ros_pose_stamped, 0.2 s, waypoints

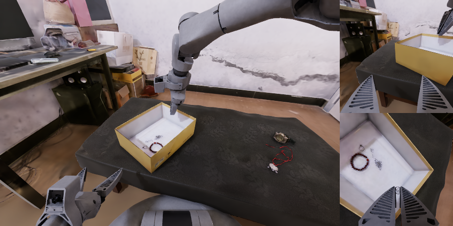R 610 10 139, 29 10 -95, 95 5 30, 11. L 323 265 74, 91 1 -41, 0 -100 -2, 119. Base. Camera 42 24 538, 81 0 -58, 0 -100 0
right_pose: {position: {x: 0.6099, y: 0.0103, z: 0.1393}, orientation: {x: 0.675, y: 0.721, z: 0.137, w: 0.072}}
right_gripper: {position: 0.0107}
left_pose: {position: {x: 0.3232, y: 0.2653, z: 0.0743}, orientation: {x: -0.839, y: 0.007, z: -0.544, w: 0.009}}
left_gripper: {position: 0.1191}
base: {forward: 0.0000, left: 0.0000, turn_left: 0.000}

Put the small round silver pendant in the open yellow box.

right_pose: {position: {x: 0.6121, y: 0.0196, z: 0.1142}, orientation: {x: 0.663, y: 0.734, z: 0.130, w: 0.069}}
right_gripper: {position: 0.0046}
left_pose: {position: {x: 0.3233, y: 0.2654, z: 0.0742}, orientation: {x: -0.839, y: 0.007, z: -0.544, w: 0.009}}
base: {forward: 0.0000, left: 0.0000, turn_left: -0.001}
